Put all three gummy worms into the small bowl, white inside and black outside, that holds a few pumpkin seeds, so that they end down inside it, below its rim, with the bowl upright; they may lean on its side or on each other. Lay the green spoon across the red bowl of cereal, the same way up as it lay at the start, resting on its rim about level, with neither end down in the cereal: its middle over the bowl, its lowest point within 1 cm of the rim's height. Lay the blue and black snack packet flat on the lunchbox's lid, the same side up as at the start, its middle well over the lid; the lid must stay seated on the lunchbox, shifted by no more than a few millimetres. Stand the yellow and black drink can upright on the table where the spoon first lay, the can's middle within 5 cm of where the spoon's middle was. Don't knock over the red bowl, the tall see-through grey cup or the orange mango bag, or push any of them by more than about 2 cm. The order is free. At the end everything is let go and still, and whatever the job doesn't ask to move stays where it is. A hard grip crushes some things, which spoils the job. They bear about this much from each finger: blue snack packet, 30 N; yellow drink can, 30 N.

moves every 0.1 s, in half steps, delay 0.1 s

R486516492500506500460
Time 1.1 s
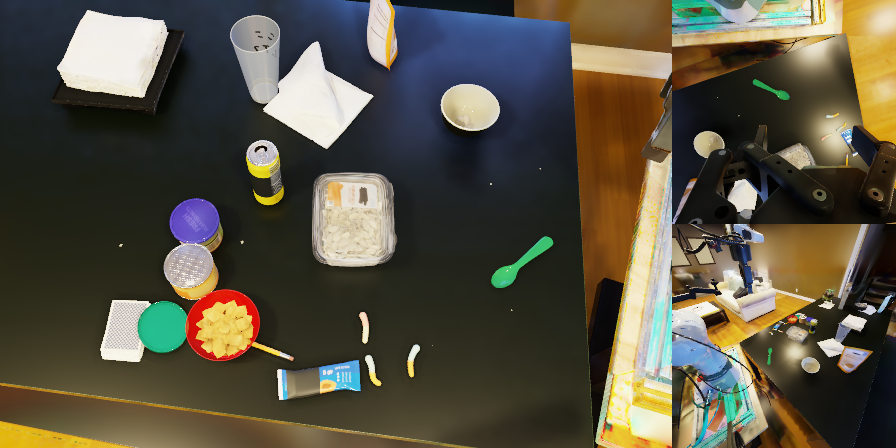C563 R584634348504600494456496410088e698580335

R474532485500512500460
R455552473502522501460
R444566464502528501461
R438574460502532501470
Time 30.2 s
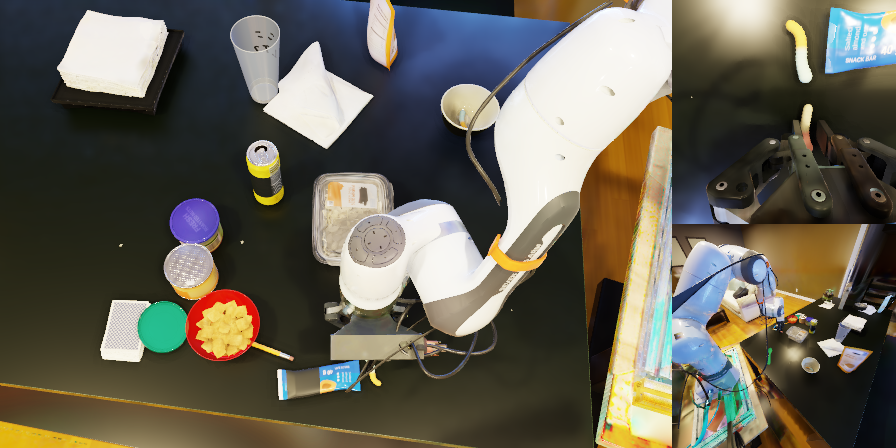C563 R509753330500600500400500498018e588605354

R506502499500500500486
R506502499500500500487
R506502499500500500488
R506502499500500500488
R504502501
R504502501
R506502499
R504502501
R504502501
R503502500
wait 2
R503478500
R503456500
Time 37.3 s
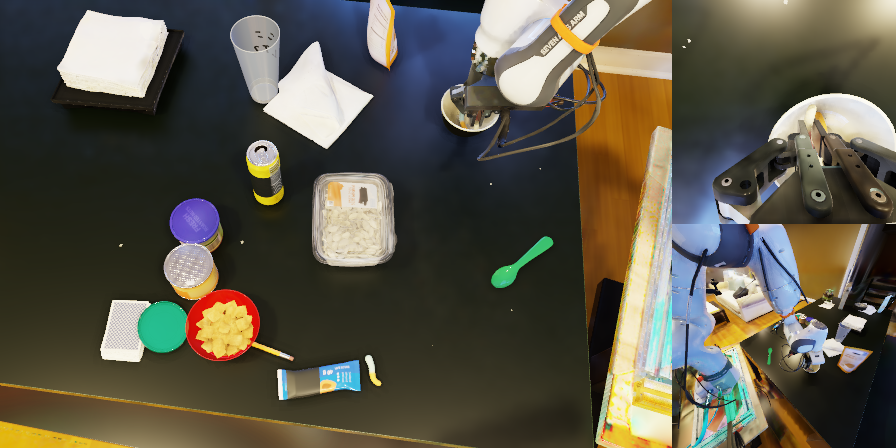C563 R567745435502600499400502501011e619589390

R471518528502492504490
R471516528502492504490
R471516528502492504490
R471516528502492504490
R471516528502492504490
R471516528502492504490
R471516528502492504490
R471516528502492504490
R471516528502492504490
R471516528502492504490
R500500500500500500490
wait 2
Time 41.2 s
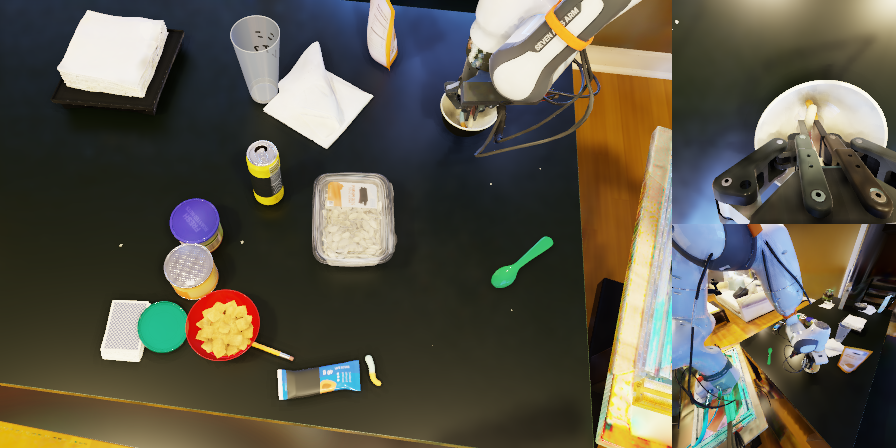C563 R564745438500600500400500498011e618590391

hold
hold
hold
R503498500500500500527
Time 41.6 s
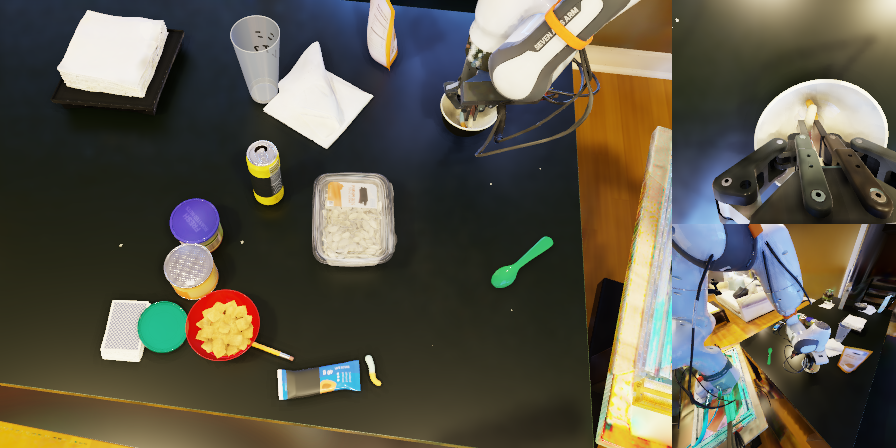C563 R564745438500600500400500497011e618590392

R503498500500500500527
R503476500500500500526
R501454498500500500518
R502422494503510500509
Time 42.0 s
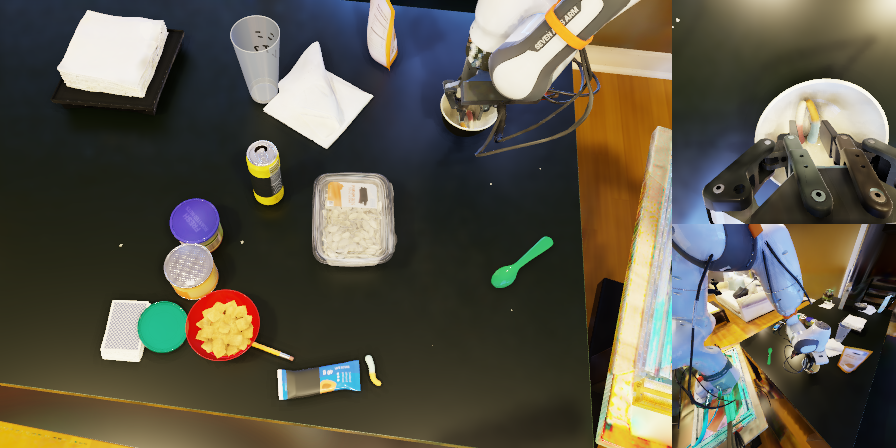C563 R564745438501600499400501497033e619589391

R504394485504518501500
R508390466507526500500
R517394442507532500500
R523416414507534500500
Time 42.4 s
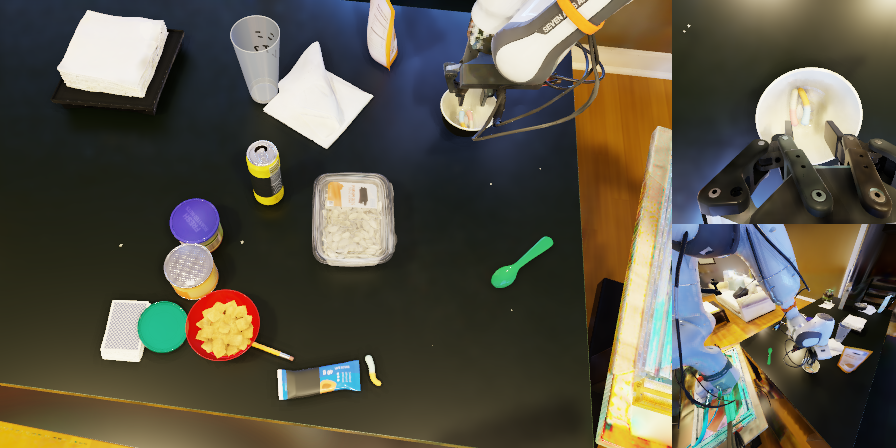C563 R563734439501600501400500503038e623584386

R531434398506536499500
R532452409506530499500
R536468407507530498500
R536478407508532499500
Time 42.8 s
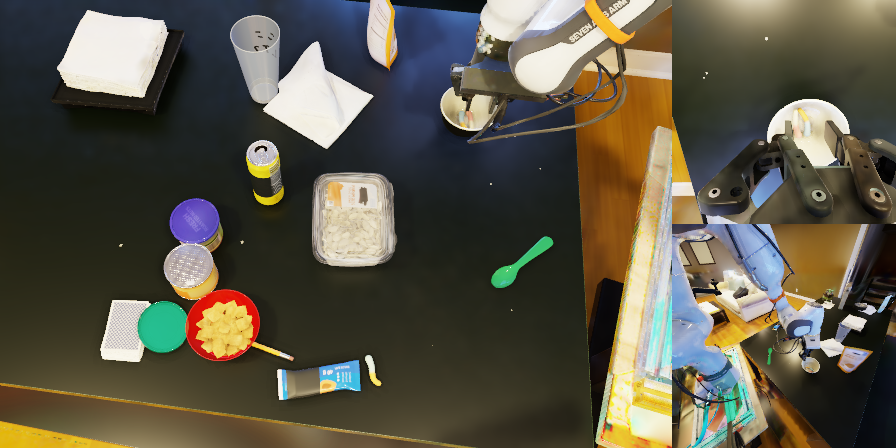C563 R564725427501600503401501516038e628577376

R537484400508534499500
R529486416509528502500
R526490417508528503500
R525494416509530505500
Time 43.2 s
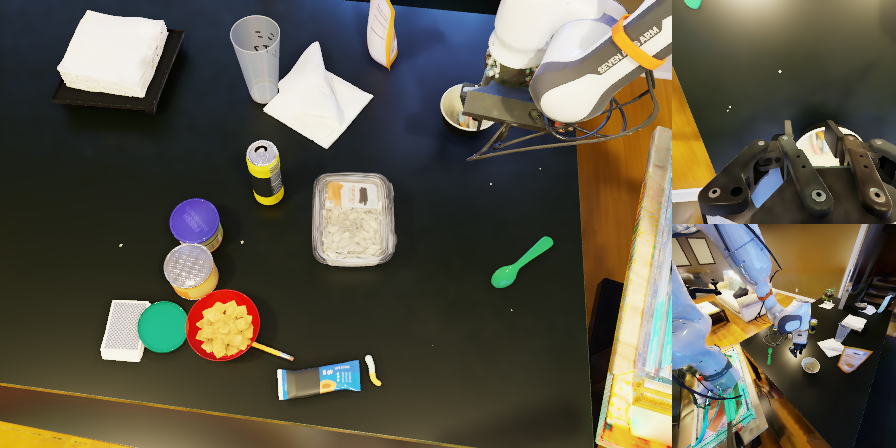C563 R568725415505600505404504529038e631574369

R526500407509532505500
R521498420509528505500
R521500417509528505500
R520500415508530506500
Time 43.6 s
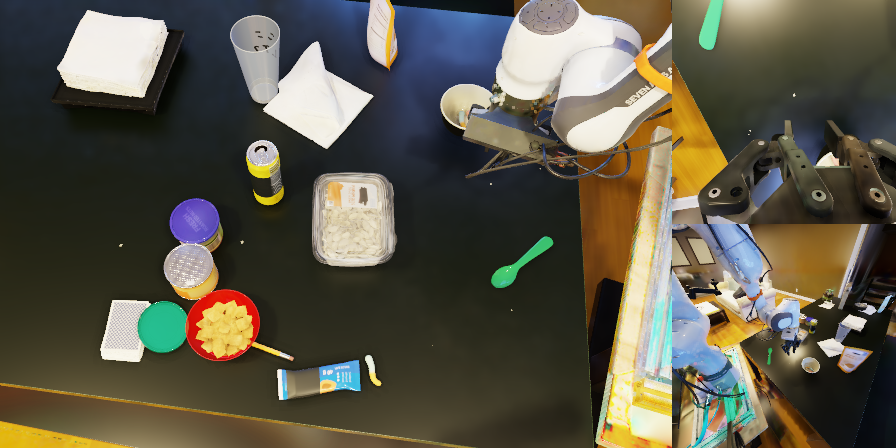C563 R571726403508599508409504540038e633572365

R520502405508532506500
R516500417506528505500
R517502412506528505500
R518502411506530505500
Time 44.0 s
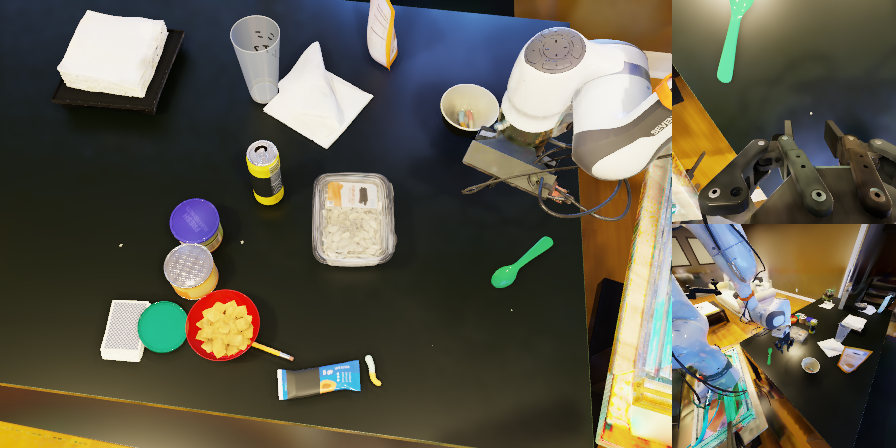C563 R573727392510599510414504552038e633572362

R523504401508532503500
R521502417505526504500
R520502415506526502500
R521500420506528502500
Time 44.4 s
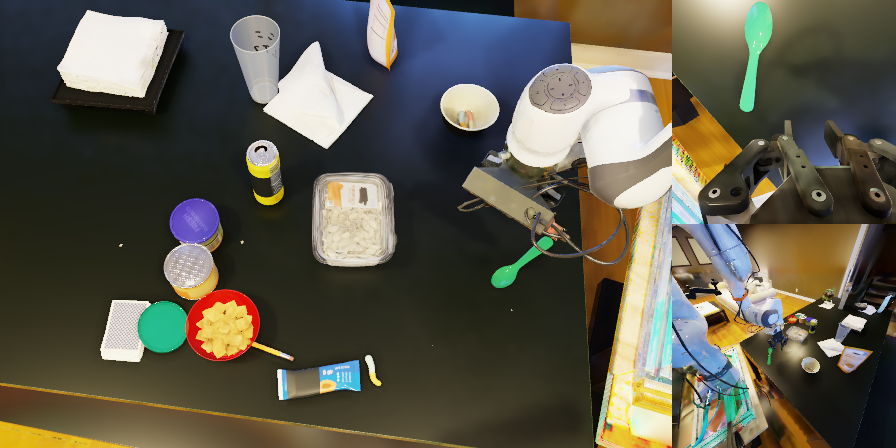C563 R575729380512599511421503562038e633571359

R523500421506528502500
R523500427504526501500
R521498443504520501500
R518496453504518501500
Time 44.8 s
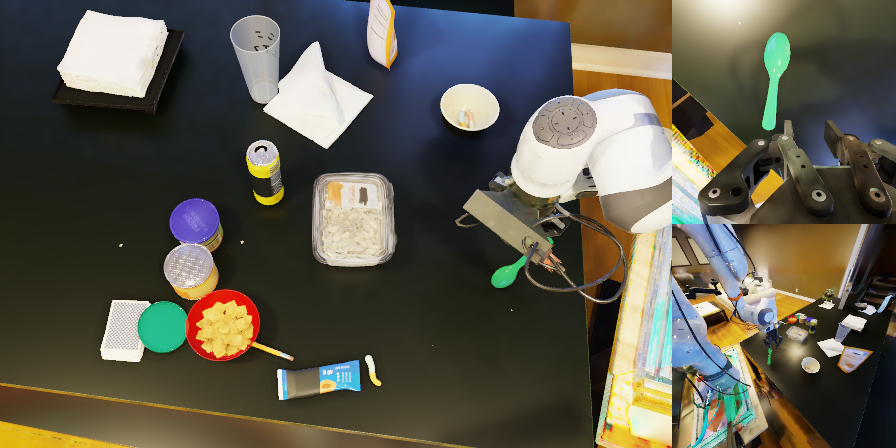C563 R576731369514598512428502569038e633571356

R516496459503518502500
R515496464502516501500
R514496465502514501500
R516496467502514501500
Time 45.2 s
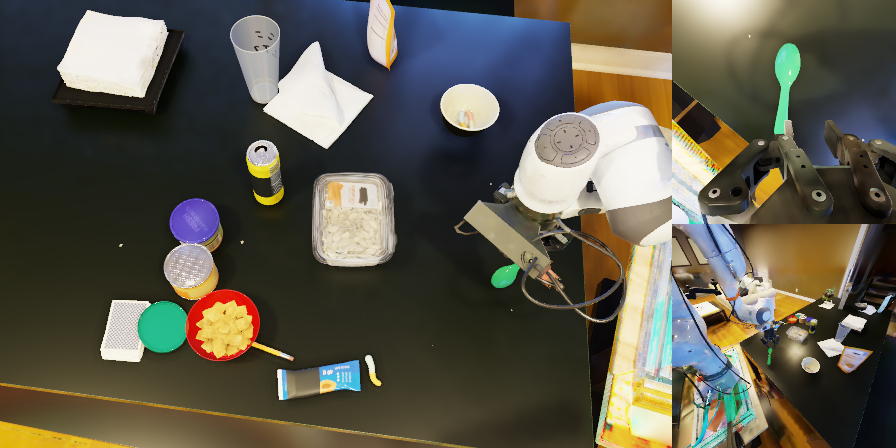C563 R577731365515598513432501573038e632571355

R514496465502514501500
R514496465500514500500
R514498468499512502500
R512496474499512502500
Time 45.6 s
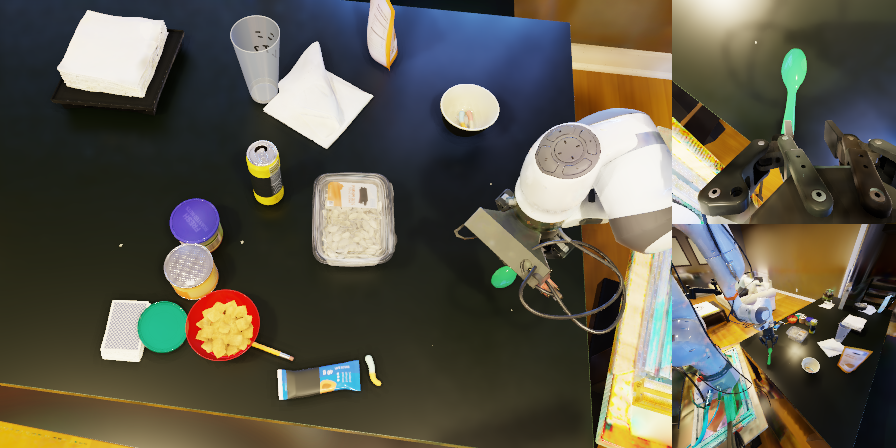C563 R578731362516598513434501575038e632571354

R512496481499510502500
R511496486499508502500
R511496486500508503500
R511496486500508503500
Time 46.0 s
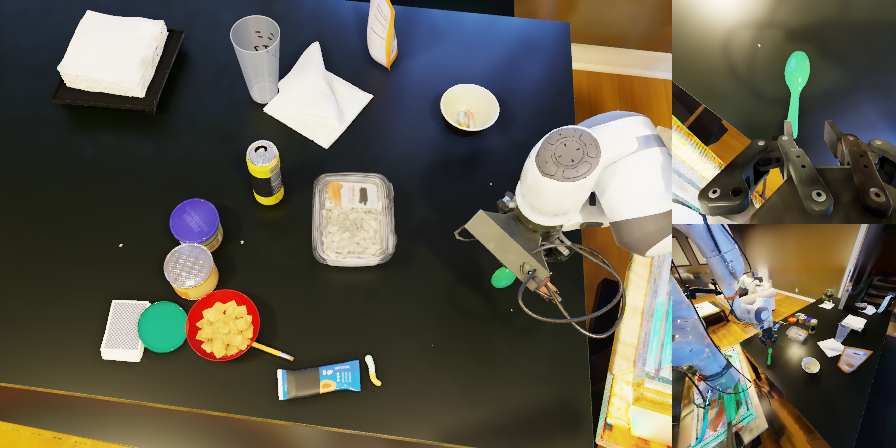C563 R578731361517598513435501576038e632571354

R511496486500508503500
R509496489499506502500
R505494494
R501494498
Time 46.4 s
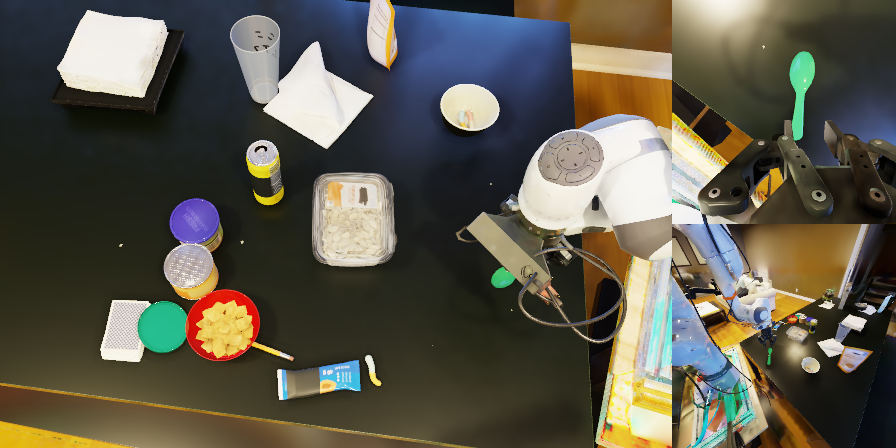C563 R579732359517598513437501578038e633571353

R499496502
hold
hold
hold
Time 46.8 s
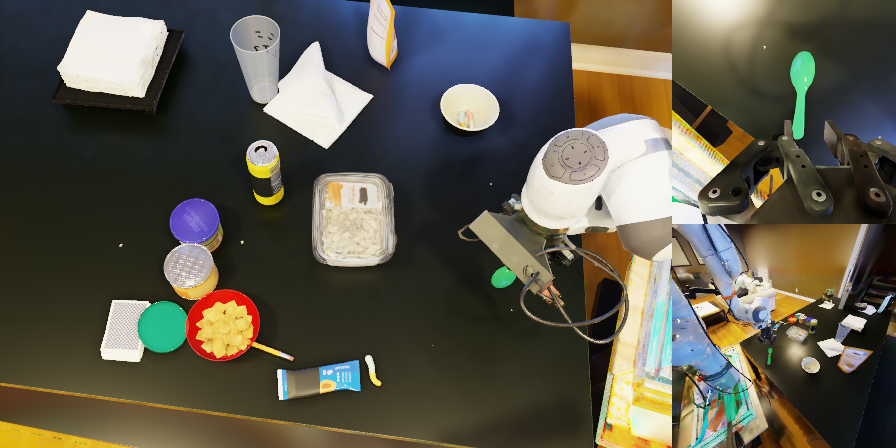C563 R579731359516598513438500578038e634571353

hold
hold
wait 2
R503522502496498505500
R505540506494498508500
